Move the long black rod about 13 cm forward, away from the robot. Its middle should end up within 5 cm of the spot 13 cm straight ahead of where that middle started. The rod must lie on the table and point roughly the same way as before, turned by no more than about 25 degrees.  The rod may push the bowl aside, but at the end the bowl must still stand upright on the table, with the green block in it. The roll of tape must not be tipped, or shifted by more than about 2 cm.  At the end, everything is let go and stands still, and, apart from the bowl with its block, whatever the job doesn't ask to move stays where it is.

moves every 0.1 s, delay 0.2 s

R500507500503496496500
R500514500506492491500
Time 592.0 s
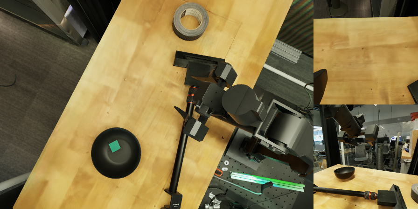C585 R520651271431561539549500587087

R500527500510483483500
R501535500513477477500
R502541499514473475500
R504540498514472476500
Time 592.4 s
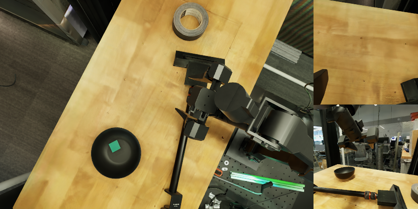C585 R520658271435568534533484593086

R505539497512471477500
R507538497511470477500
R509537496509468479500
R509537495508467479500
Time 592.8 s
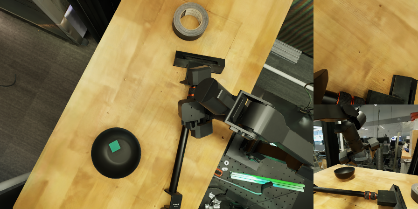C585 R523674271448582525486463592086

R510535493506467481500
R512534492505466482500
R514533493504466483500
R514532492503465484500
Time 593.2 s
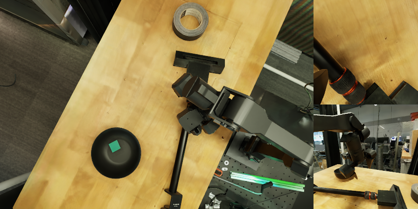C585 R527689269464592513437465570086

R512526492501470487500
R511521493500475489500
R507512495499484494500
R505508497499490496500
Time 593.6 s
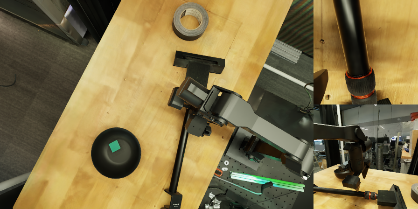C585 R532700266479598503408479533086

R502503499500496499500
hold
hold
hold
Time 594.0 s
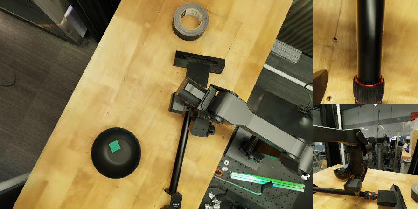C585 R534703265484599500404484522086

hold
R501505501
R501511502500501500500
R502519503500502499494
R501523503500502500494
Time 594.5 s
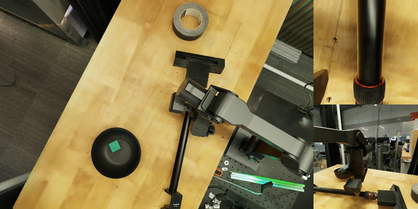C585 R534704265483599500404484522086

R500524502500501500484
R499522501500500500492
R499515500500500500484
R499510501
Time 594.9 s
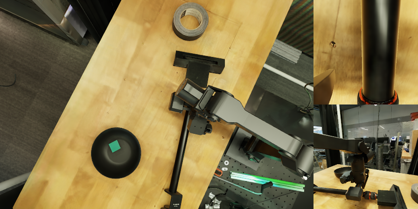C585 R534713266484599501404484524068

R499505501500500500483
R499504500500500500495
R499502500500500500460
R500501500500500500460
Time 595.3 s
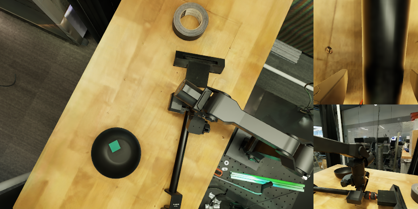C585 R534716267484599501404484524047

R500500500500500500465
R500500500500500500478
R500500500500500500478
R500500500500500500478
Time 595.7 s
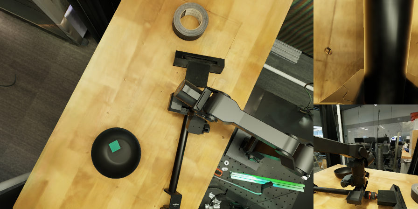C585 R534717267484599501404484524022

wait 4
R499496500
R499491500
R491488505
R484487509
R475490515500499500490
R469493518
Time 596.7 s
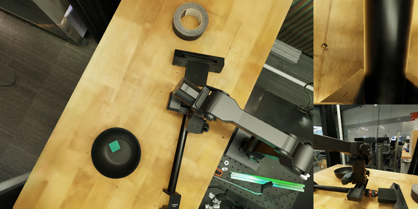C585 R531714268484599500404485524022

R465497520500498501490
R464498520
R466500519
R469501517501499500490
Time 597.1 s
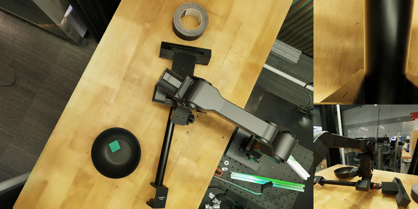C585 R519712275484599500404485523022

R478504513
R484505509
R491506506
R495506503
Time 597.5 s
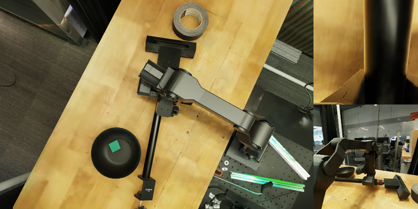C585 R508714280485599499403485521022

R497504502
R499504500
hold
hold
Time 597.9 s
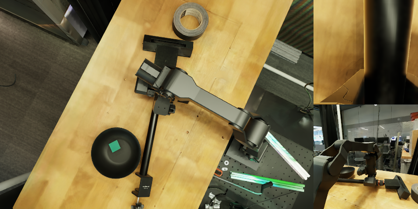C585 R506716281484599500403485521022

hold
hold
R500501500500499500528
R500500500500499500528
R500500500499500500526
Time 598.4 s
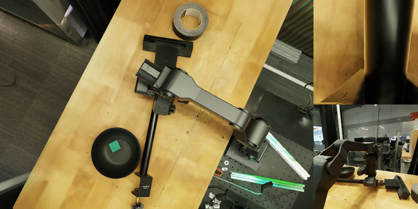C585 R506717281484599500404484521023

R500499500500500500505
hold
hold
hold
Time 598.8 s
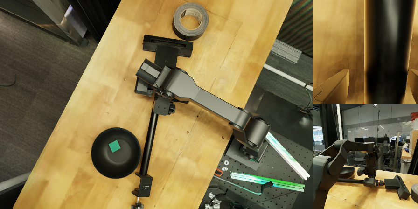C585 R506717281484599500403485521050

hold
R502486500500500500512
R504472499500500501512
R509461497502500504521
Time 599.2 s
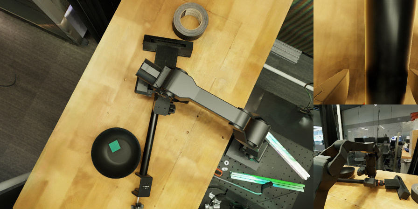C585 R506716282484599500403484521053

R513460496504500507513
R515463493505500509516
R518467492506500510506
R515477492505500509505
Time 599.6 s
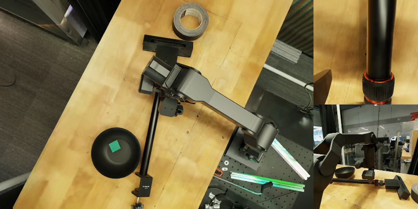C585 R510701280478597503405478520080

R512484494504500507500
R506493497502500503500
R502498499
hold
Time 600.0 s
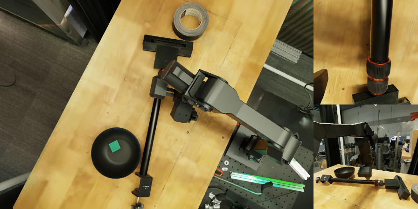C585 R516692278467594510408466519086

hold
hold
hold
hold
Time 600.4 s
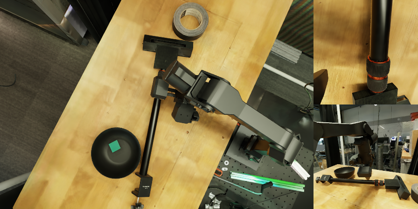C585 R516692278467594510408465518086

hold
hold
hold
hold
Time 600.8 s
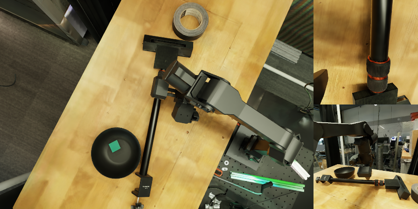C585 R516692278467594510408465518086

hold
hold
hold
hold
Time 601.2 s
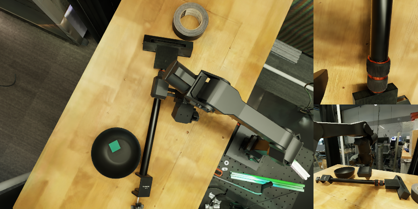C585 R516692278467594510408465518086

done
